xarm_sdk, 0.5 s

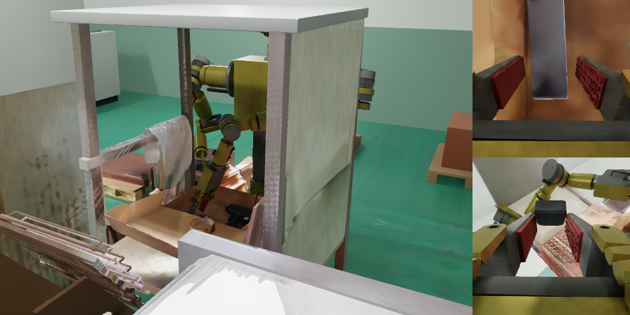R 265 -70 199, 59 64 49, 70 -11 -71, 32. L 576 -41 69, 10 -38 -92, -99 7 -14, 56. Camera 1910 835 863, -83 -44 -34, -47 88 0
right.set_servo_cartesian([264.6, -69.7, 199.2, -54.9, -30.5, -62.6])
right.set_gripper_position(325)
left.set_servo_cartesian([576.1, -41.0, 68.6, -171.2, -21.4, -97.6])
left.set_gripper_position(570)

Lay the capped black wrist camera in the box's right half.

right.set_servo_cartesian([264.6, -69.5, 196.2, -55.5, -30.6, -62.3])
right.set_gripper_position(0)
left.set_servo_cartesian([572.8, 44.0, 107.2, -176.9, -14.7, -88.7])
left.set_gripper_position(846)
